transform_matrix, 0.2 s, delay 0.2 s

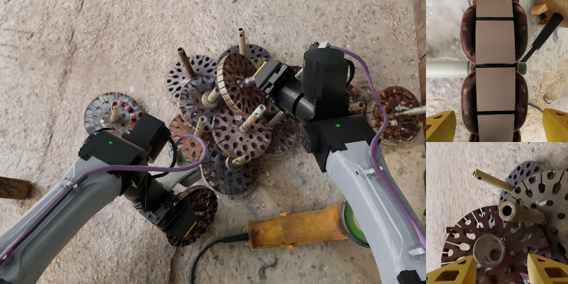R 482 -89 180, 68 39 -62, -20 -72 -67, 37. L 201 76 105, -29 -44 -85, -44 -73 53, 64. Camera 145 -5 788, 30 3 -95, 9 -100 0
right matrix: 0.708 -0.198 0.678 0.482 -0.576 -0.717 0.393 -0.089 0.408 -0.668 -0.622 0.180; gripper: 0.037
left matrix: 0.851 -0.437 -0.293 0.201 -0.525 -0.729 -0.438 0.076 -0.022 0.527 -0.850 0.105; gripper: 0.064

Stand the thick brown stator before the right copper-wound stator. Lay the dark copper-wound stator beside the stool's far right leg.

right matrix: 0.676 -0.187 0.712 0.497 -0.593 -0.711 0.377 -0.087 0.436 -0.677 -0.592 0.183; gripper: 0.028
left matrix: 0.865 -0.448 -0.224 0.213 -0.498 -0.724 -0.477 0.061 0.051 0.525 -0.850 0.097; gripper: 0.057
